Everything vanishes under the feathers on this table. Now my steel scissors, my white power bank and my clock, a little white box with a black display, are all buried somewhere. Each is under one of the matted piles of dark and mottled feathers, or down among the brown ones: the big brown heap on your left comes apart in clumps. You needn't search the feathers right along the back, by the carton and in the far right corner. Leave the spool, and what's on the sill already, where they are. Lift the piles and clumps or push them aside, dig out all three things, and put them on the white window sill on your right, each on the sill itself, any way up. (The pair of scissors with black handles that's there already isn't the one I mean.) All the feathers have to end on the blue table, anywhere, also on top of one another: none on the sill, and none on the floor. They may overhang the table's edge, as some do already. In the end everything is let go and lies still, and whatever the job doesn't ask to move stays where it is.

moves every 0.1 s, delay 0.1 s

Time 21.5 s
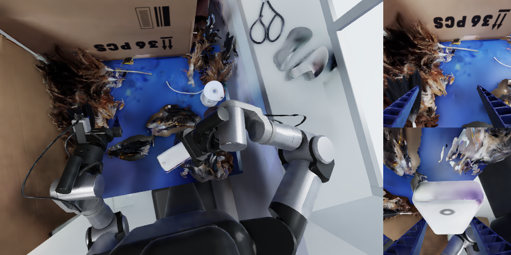C583 R501678244461589475554500416071e592632246 L427683281499556583600498503104e435681174

R530484509500489500490
R530484509500489500490
R530484509500489500490
R531486508501489499490
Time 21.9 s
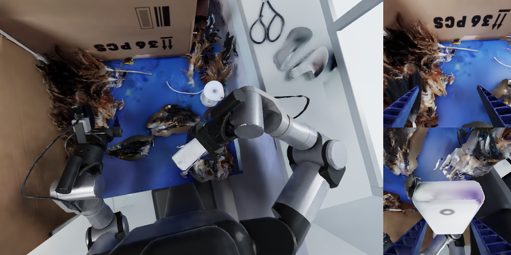C583 R514672247466589469568500427071e597627245 L427683281499556583600498503104e435681174

R531488508501489499490
R532489506500489500490e511478495
R533491506500489500490e512476494
R535494505500489499490
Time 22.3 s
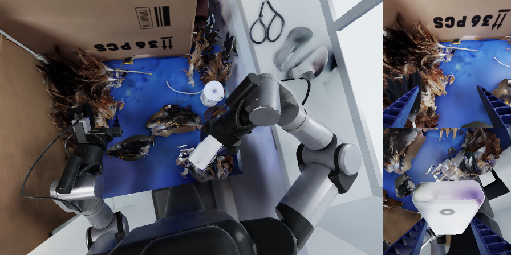C583 R526667249471589464579501438071e600621244 L427683281499556583600498503104e435681174

R534495503500489500490
R534497502500489500490
R535498501499489500490e510481491
R535499501499489500490e510479491
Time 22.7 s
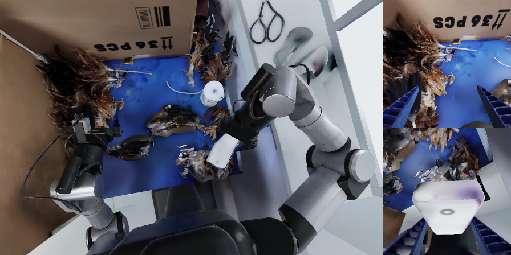C583 R541666251478589461588501453071e603617241 L427683281499556583600498503104e435681174

R536499502500490499490
R535499501500490499490
R536499501500489499490
R536499501499489499490
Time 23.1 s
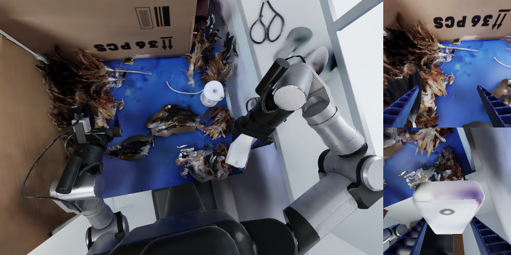C583 R557665251486589457595501470071e607609237 L427683281499556583600498503104e435681174

R536499501499489499490
R536499501500490499490
R536499501500490499490
R536499501500490499490
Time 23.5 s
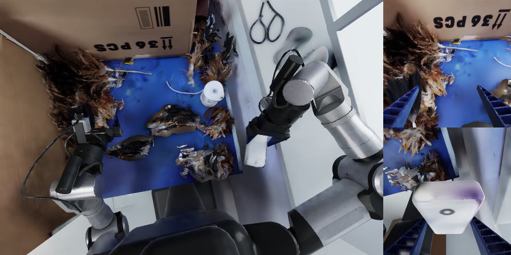C583 R571665252493589456599501487071e609601234 L427683281499556583600498503104e435681174

R536500501499491499490
R536500501499492499490
R536500501499492499490
R535499501499492499490
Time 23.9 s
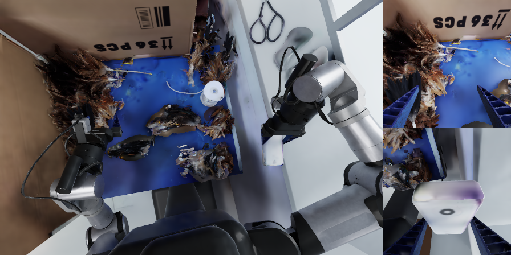C583 R584665252499589455600501500071e609596231 L427683281499556583600498503104e435681174

R535500501499492499490
R536500502500492499490
R536500502500493500490
R533502501499493500490
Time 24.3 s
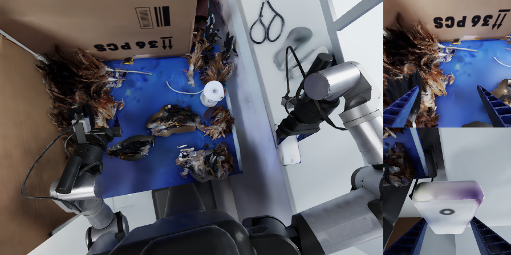C583 R599666253506589454599500513071e610593229 L427683281499556583600498503104e435681174

R529503500499493499490
R521503500499495499490
R513508499
R507512499
